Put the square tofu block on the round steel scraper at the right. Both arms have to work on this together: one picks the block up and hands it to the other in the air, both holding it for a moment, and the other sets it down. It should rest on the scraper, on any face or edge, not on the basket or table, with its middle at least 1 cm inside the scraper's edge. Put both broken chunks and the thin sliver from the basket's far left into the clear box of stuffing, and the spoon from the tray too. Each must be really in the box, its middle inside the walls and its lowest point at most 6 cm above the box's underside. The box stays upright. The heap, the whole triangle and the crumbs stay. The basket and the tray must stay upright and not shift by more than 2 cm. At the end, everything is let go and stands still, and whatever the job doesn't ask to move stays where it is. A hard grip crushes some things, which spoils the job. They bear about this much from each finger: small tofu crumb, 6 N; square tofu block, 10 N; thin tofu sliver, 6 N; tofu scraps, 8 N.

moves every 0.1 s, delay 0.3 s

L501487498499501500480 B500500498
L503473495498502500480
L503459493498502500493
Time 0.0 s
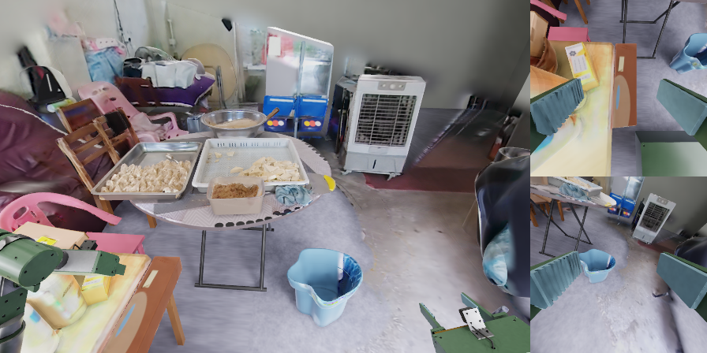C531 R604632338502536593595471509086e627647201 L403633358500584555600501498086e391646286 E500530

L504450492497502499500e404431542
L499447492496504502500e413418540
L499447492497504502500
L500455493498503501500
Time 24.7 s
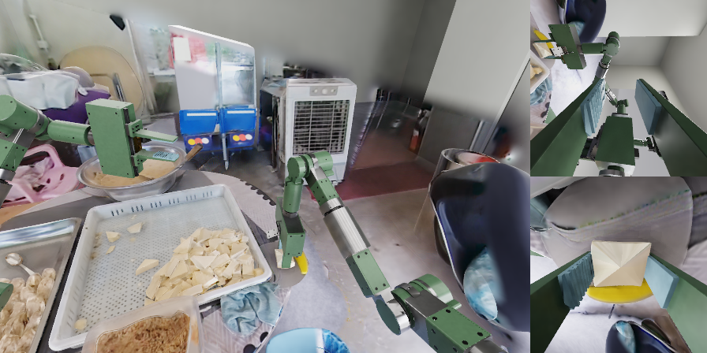C530 R517639376496600499489501599051e562605317 L456552371599510487510400499035e362597320 E500530

R500500500500500500518
R500500500500500500518
R500500500500500500507
hold
hold
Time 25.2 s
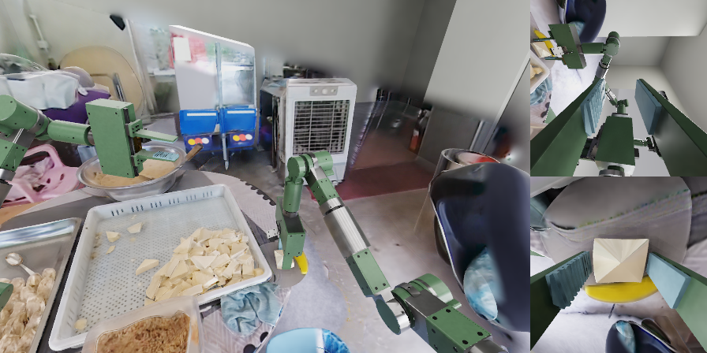C530 R517639376496600499489500599066e562605317 L456552371599510487510400499035e362597320 E500530

hold
R500490500
R500480500
R504470502503500501500
R508464504505500501500
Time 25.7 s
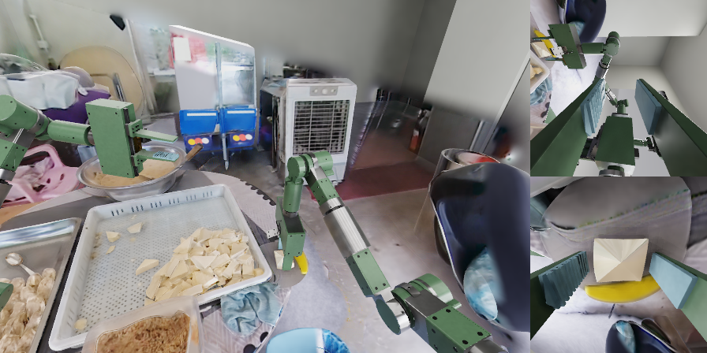C530 R517639376496600499489500599069e562605317 L456552371599510487510400499035e362597320 E500530

R514467507508501502500
R518470509512501503500
R518478508511500503500
R514484506508500502500
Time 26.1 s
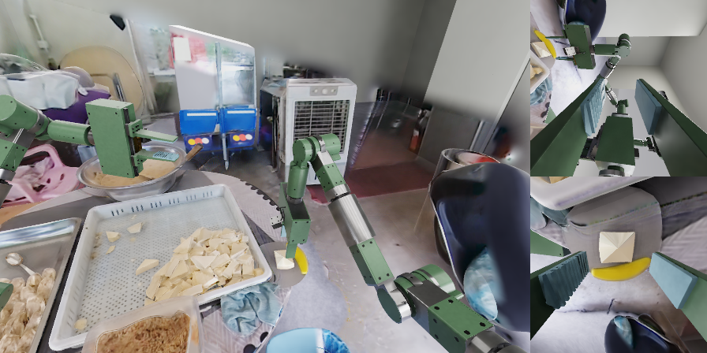C530 R518628377496600503489497599069e562601320 L456552371599510487510400499035e362597320 E500530

R508492503503500501500
R503498501
hold
hold
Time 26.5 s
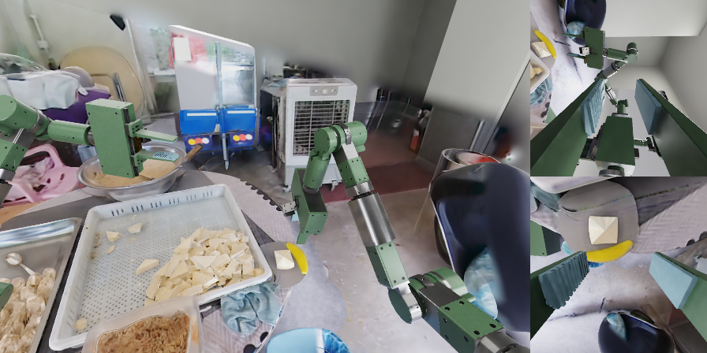C530 R525617381492598519490481598069e568603320 L456552371599510487510400499035e362597320 E500530

hold
L500508502500500503500e499499500
L501529507500498511500e495495500
L498555514500496520500e490490499
L489579519500495529500e486486499
L474596519500495536500e484482498
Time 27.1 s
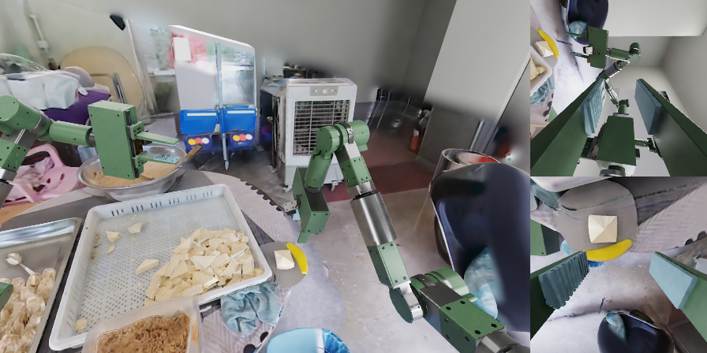C530 R526616381491598519490480597069e569603321 L456556372598514487514401499035e362596320 E500530

L454602519500494541500e482480497
L433602518500494544500e481479496
L416591514500494544500e482479496
L407576509500495543500e483480495
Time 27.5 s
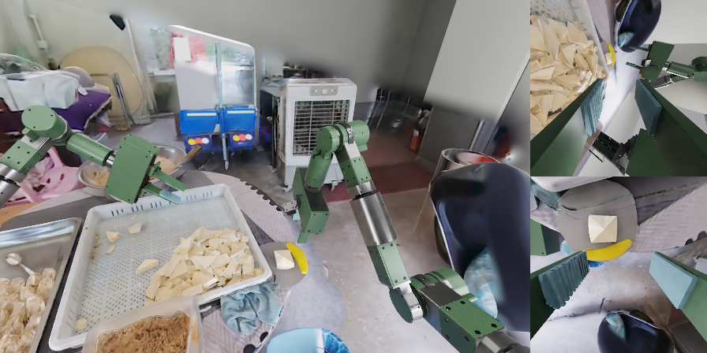C530 R526616381491598519490480597069e569603321 L452586378586550493550414500035e357592320 E500530

L405558504499496539500e485481495
L417537501500497532500e488485495
L434523500500498525500e491489496
L459511499500498515500e495493498
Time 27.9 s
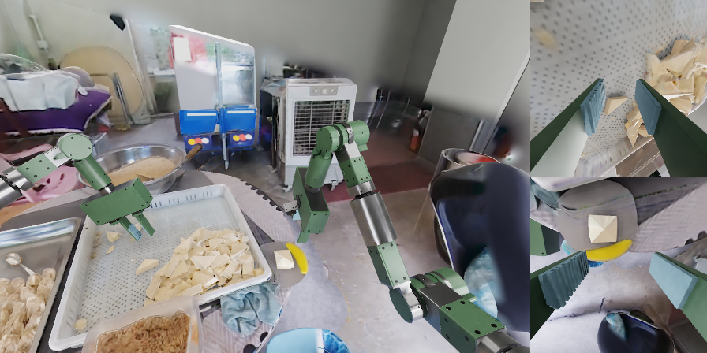C530 R526616381491598519490480598069e569603321 L413629385531595499595469506035e349583318 E500530

L485503500500499505500e498497499
L497500500
hold
hold
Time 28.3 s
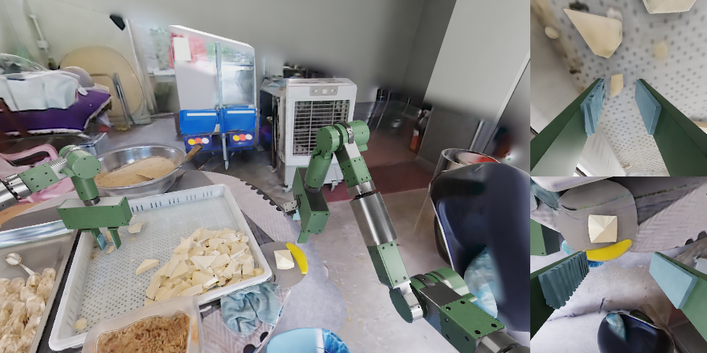C530 R526616381491598519490480598069e569603321 L390638386501600500600499509035e345579317 E500530

hold
L500504500e500502499
L499513499500501500500e499506497
L498515498e498506497
L499508498e499503498
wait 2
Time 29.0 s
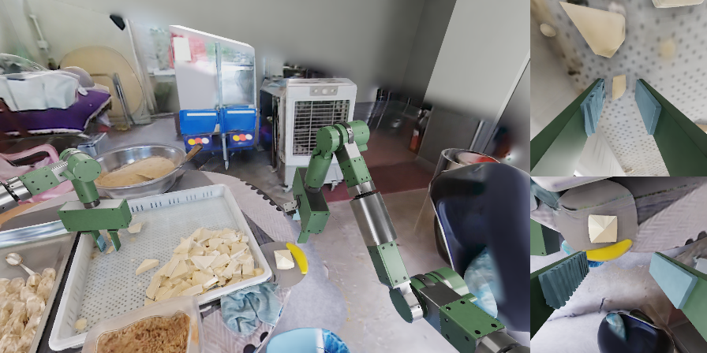C530 R526616381491598519490480598069e569603321 L389641386501600500600499508035e345579316 E500530

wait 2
L500499500500501500500
hold
L500499500500501501478e504510500
L500500500500500501478e504511500
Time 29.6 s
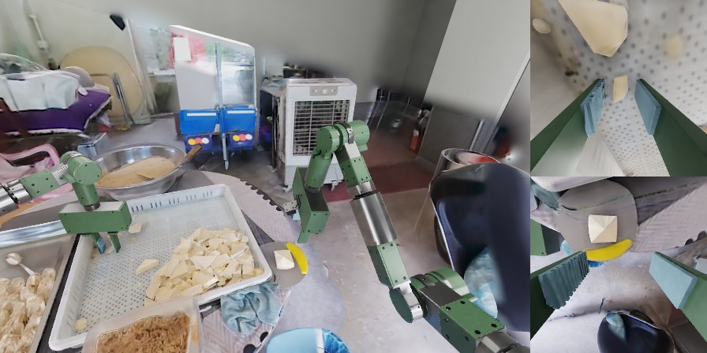C530 R526616381491598519490480598069e569603321 L389642385500600500600500508035e345580316 E500530

L501500500500500500492
hold
hold
hold
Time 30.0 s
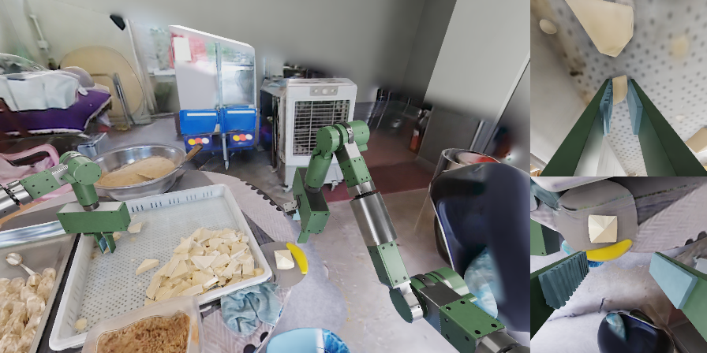C530 R526616381491598519490480598069e569603321 L388642385499600500600501508016e345582316 E500530

L501486499
L501472498500501500500
L510462488499506498500
L518458478498510497500e502498502
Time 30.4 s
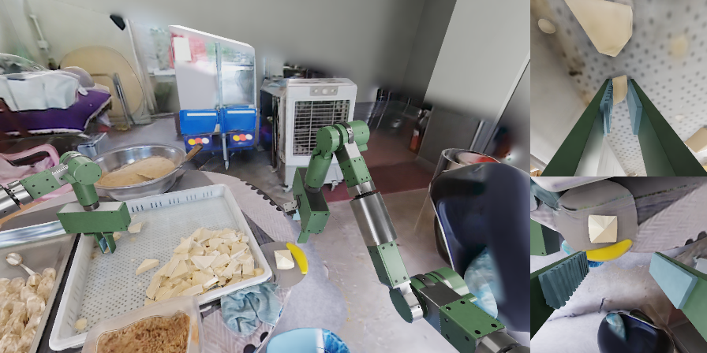C530 R526616381491598519490480598069e569603321 L388642385500600500600500508015e346582316 E500530

L524462471498514496500e504504501
L528469466497516495500
L530470463497516495500
L529469464497516495500
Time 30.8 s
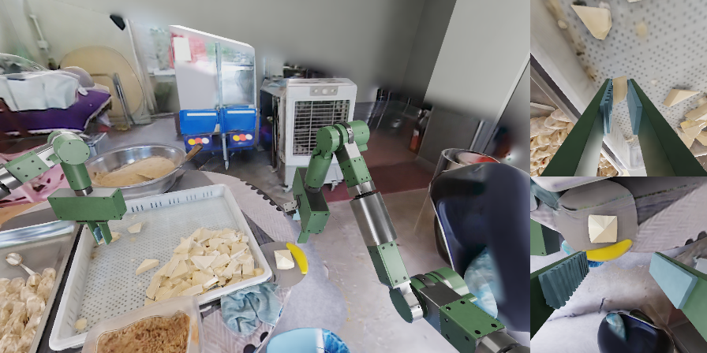C530 R526616381491598519490480598069e569603321 L394625378503600498600497497015e345578317 E500530

L529469464497516496500
L529470465497516496500
L529469464497517495500
L529469464497516495500
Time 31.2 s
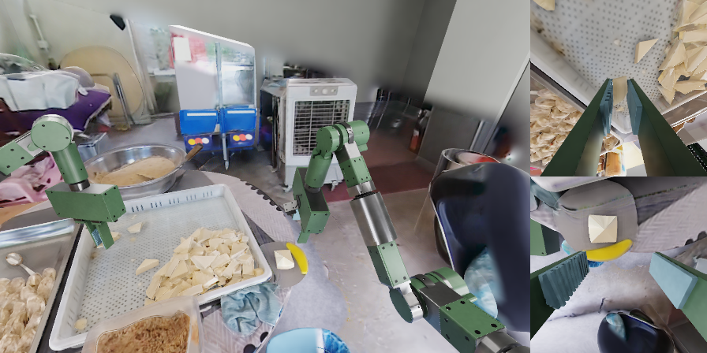C530 R526616381491598519490480598069e569603321 L405614364508599492597490476015e346577317 E500530

L529470464497516495500
L530470465497517495500
L530469465497517495500
L529469465498516496500
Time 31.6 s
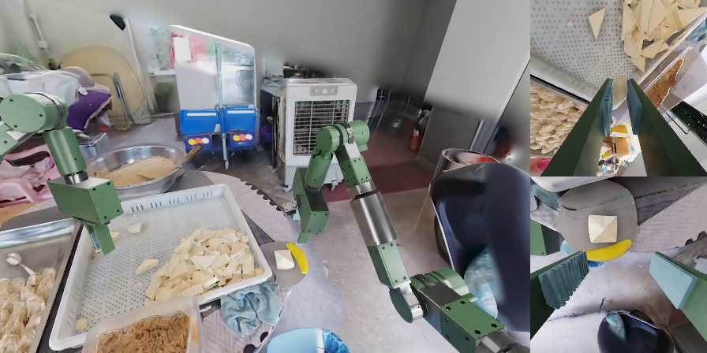C530 R526616381491598519490480598069e569603321 L419600346513598483585480452015e351573322 E500530

L523475470498513497500
L519480477498511497500
L510489489499505498500
L503496498
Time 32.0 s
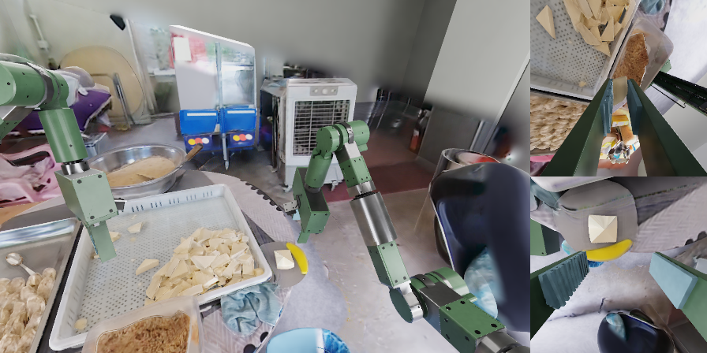C530 R526616381491598519490480598069e569603321 L431587331514596475570472434015e358567327 E500530

hold
hold
L502508500e500505500
L509529498500498502500e501515499
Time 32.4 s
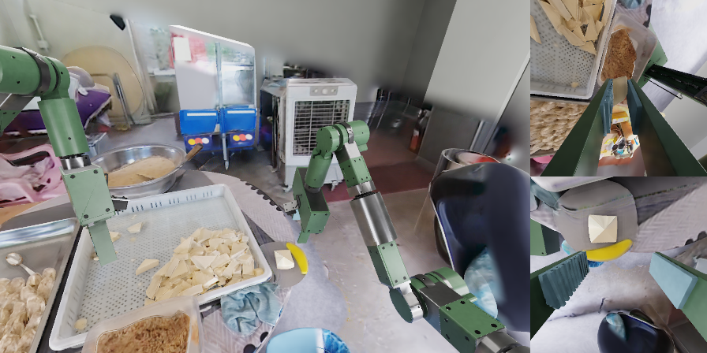C530 R526616381491598519490480598069e569603321 L435583326514595472564470430015e362566329 E500530

L517554494500497503500e502528498
L522571487501497503500e503538496
L525579477e503544493
L525576468500500499500e503545490
L523565462499502498500e503542489
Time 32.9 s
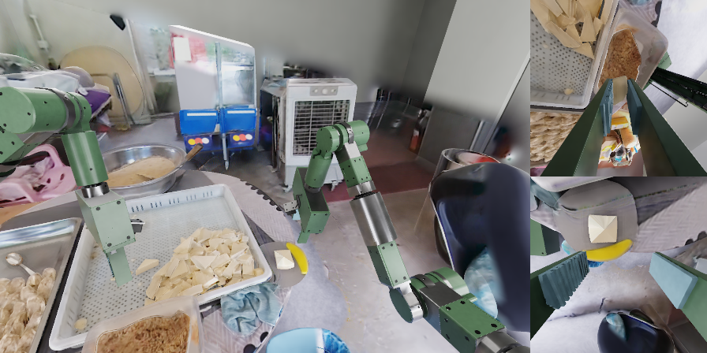C530 R526616381491598519490480598069e569603321 L440599324512596474568473432015e362573328 E500530

L519548464499503497500e503533490
L512528475499502497500e501521493
L504510490e500508497
L501502499
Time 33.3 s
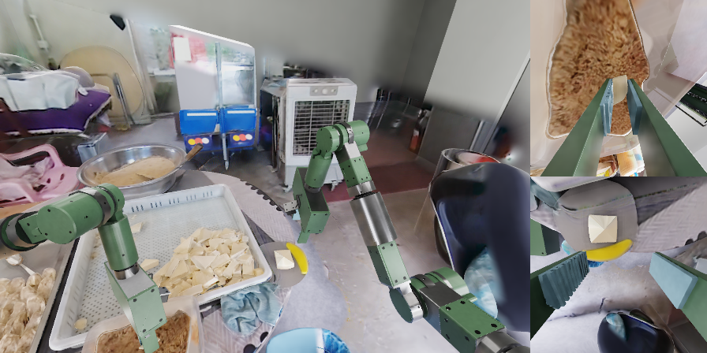C530 R526616381491598519490480598069e569603321 L450629311513596474567472431015e364589325 E500530

hold
hold
hold
L500499500500500500514
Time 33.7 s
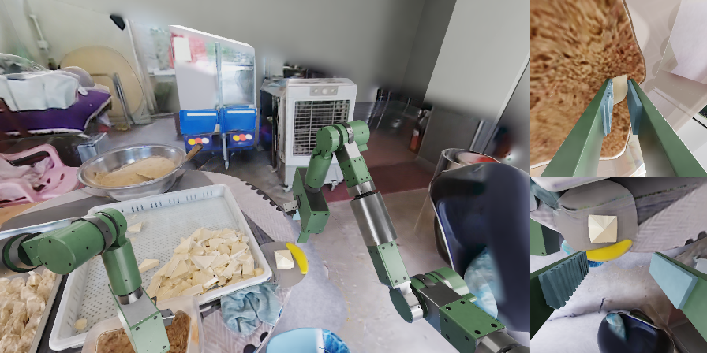C530 R526616381491598519490480598069e569603321 L452634306514595473565470430015e364594323 E500530

L500499500500500500514
L500500500500500500505
hold
hold
hold
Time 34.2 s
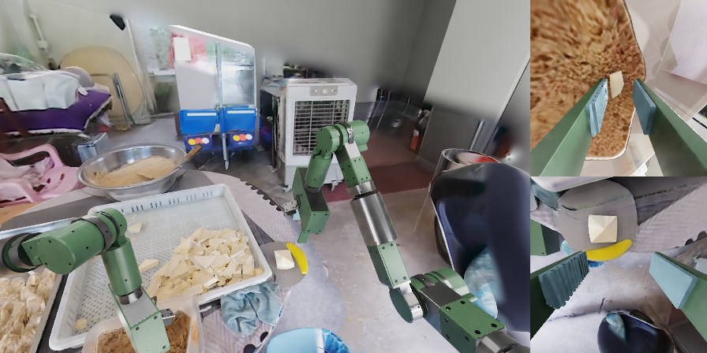C530 R526616381491598519490480598069e569603321 L452634306514595473565470430029e364594323 E500530

L499487502
L498475504
L494465513503500502500e511493508
L489460521506499503500e514492510
L486464529508499504521
L482470535510499506521
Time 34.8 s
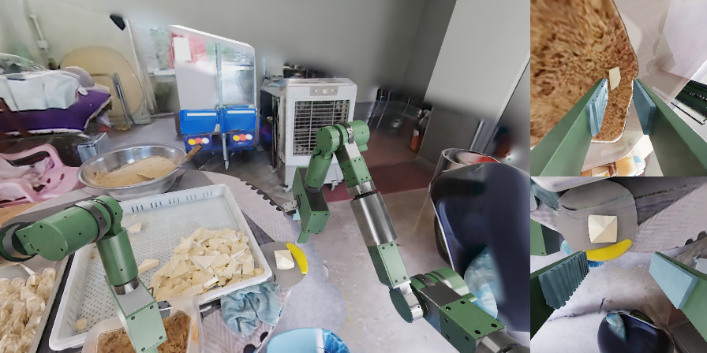C530 R526616381491598519490480598069e569603321 L451627308514595474566471430029e364590325 E500530

L480472538512499507507e505481508
L479472538512499507500e506485507
L484478530510499505500
L487482525508499504500
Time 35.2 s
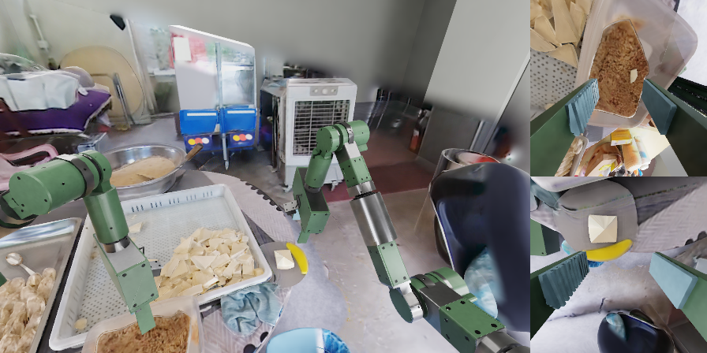C530 R526616381491598519490480598069e569603321 L444612321507599486568485429050e368582329 E500530

L493490513504500502500
L499497503
hold
hold
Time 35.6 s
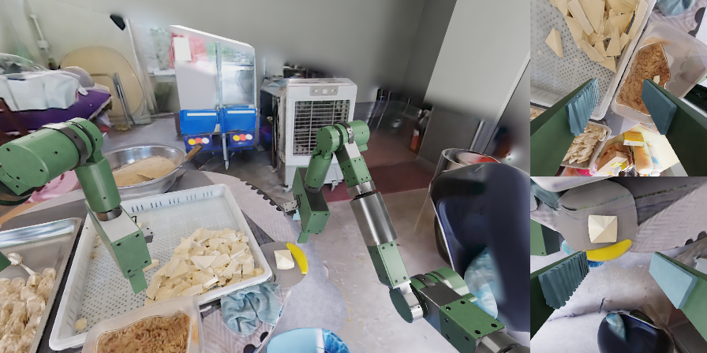C530 R526616381491598519490480598069e569603321 L439604333501600499570499428050e369576331 E500530

L500501503e500500500
L502502510499500499500e500499500
L505504520497500499500e500498500
L506506530497499498500e500497501
L505509539497499497500e499497500
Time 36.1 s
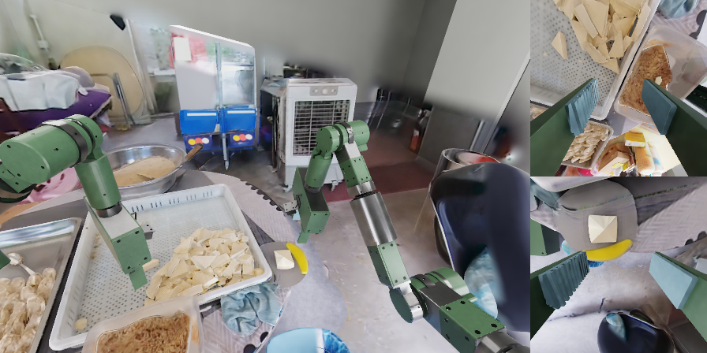C530 R526616381491598519490480598069e569603321 L438604333501600500569500428050e369575331 E500530

L501513549497499497500e499497500
L495516556498499497500e499497500
L488519560499499497500e499496500
L480523563e499496500
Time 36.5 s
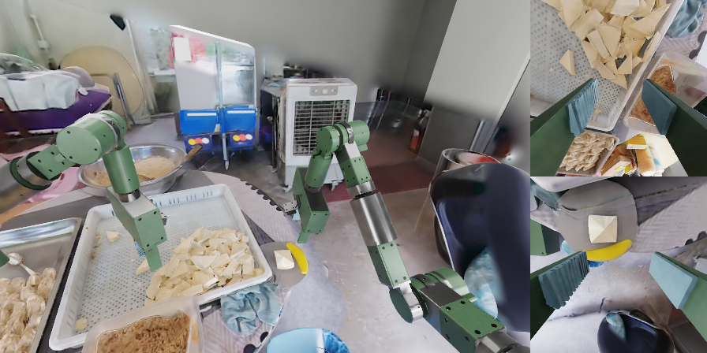C530 R526616381491598519490480598069e569603321 L441607349504600495570493428050e369574331 E500530

L471525563501498499500e499496500
L463526560502499500500e498496500
L457526554503500502500e499496500
L451526548503499503500e499496500
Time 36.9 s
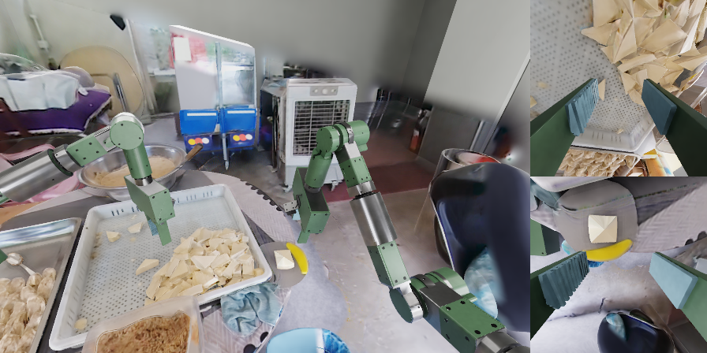C530 R526616381491598519490480598069e569603321 L436615372508599493570490429050e369573331 E500530

L449524541502500503500e499496500
L452520532502500504500e500497500
L460516523502500504500e500498500
L468512516e500498500
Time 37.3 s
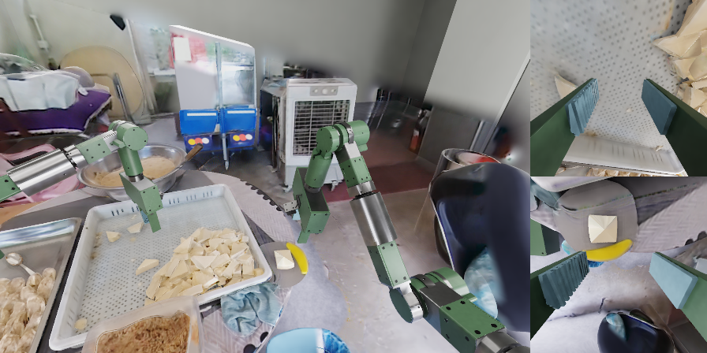C530 R526616381491598519490480598069e569603321 L419626396506600497570494429050e368571331 E500530

L481506508e500499500
L493502503e500499500
hold
hold
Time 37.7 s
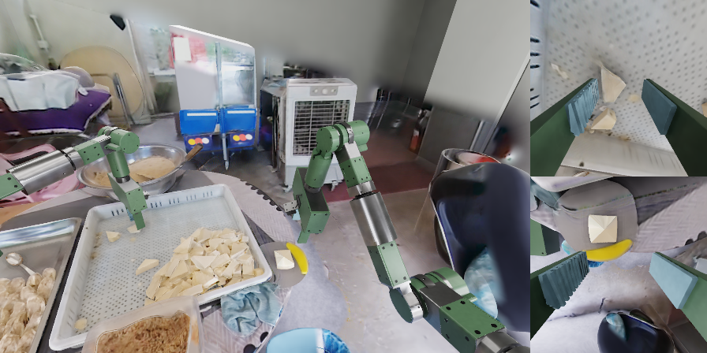C530 R526616381491598519490480598069e569603321 L401634407501600499570499428050e368570332 E500530

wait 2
L500507500e502505500
L500520501e503515499
L500523500500499501500e504518499
L501513499e502509499
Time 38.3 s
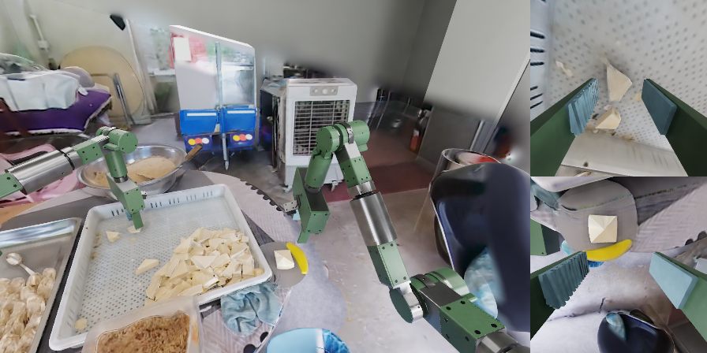C530 R526616381491598519490480598069e569603321 L399634408501600500570499429050e368571331 E500530

L501503499
L500500500
hold
hold
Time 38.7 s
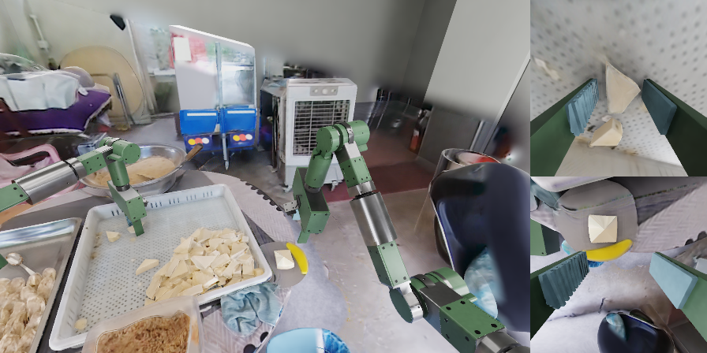C530 R526616381491598519490480598069e569603321 L399641408500600500571500429050e368575331 E500530

L500500500500500500477
L500500500500500500477
L500500500500500500491
hold
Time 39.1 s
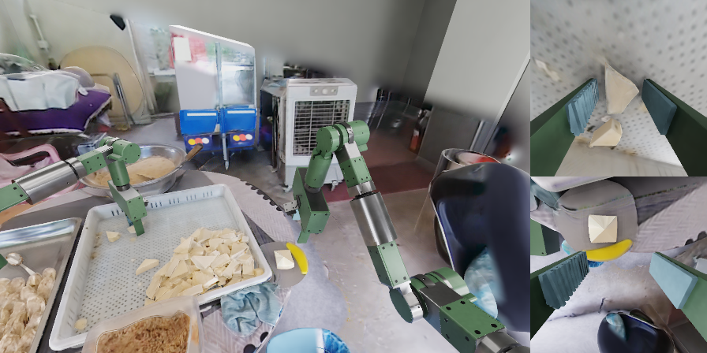C530 R526616381491598519490480598069e569603321 L399641408500600500571500429050e368575331 E500530

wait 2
L500486499500500500507
L501473498
L508463489499501499500
L514459479498501498500e499505498
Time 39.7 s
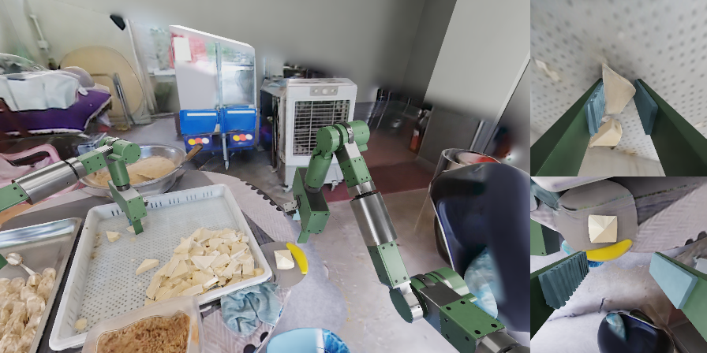C530 R526616381491598519490480598069e569603321 L399641408500600500571500429031e368575331 E500530

L518464470497501498500e499514497
L523472463496501498500
L523474463496501498500
L523472463497502498500
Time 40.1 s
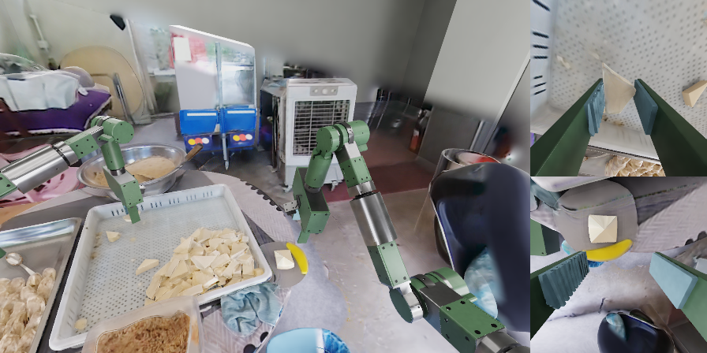C530 R526616381491598519490480598069e569603321 L403624401502600498570497429031e367572331 E500530

L523471462497502498500e501504499
L522472463496501497500e503502501
L523472463496502497500
L523472462496502498500
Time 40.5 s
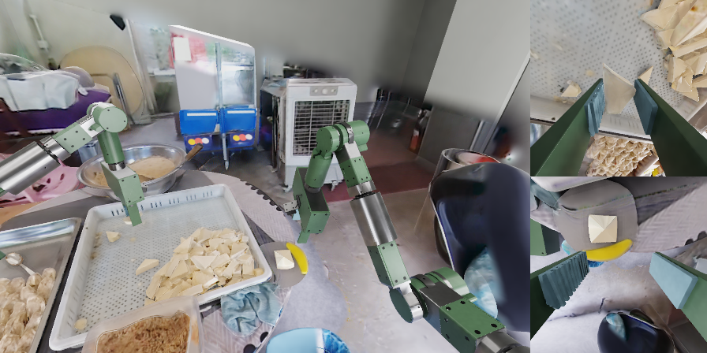C530 R526616381491598519490480598069e569603321 L413612385505600492569491428031e366574330 E500530

L524472463497502498500
L524472463497502498500e499483502
L524471463496502497500e498478502
L522470463496501497500
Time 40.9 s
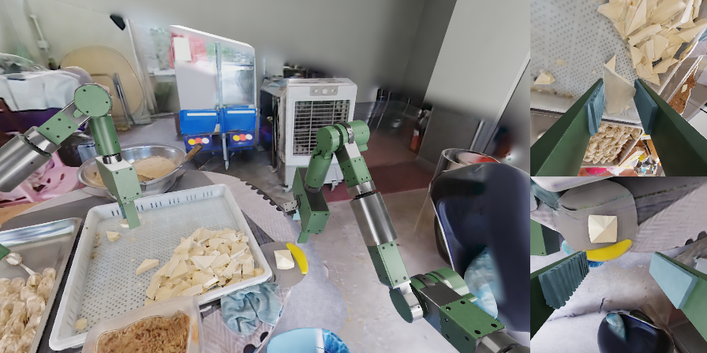C530 R526616381491598519490480598069e569603321 L423601368508599486567484428031e367573330 E500530

L522471463497501498500
L524471462497502498500
L524471462496502497500
L524471463496502497500e521493508
